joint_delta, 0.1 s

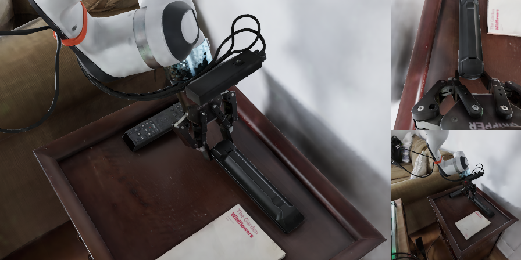R joints 21 48 -6 -102 -40 139 -50, 609 82 25, 8 -48 -87, -99 -15 0, 50. Camera 274 -375 784, 33 53 -78, 85 -53 0

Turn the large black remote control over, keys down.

R486499513493515525482460
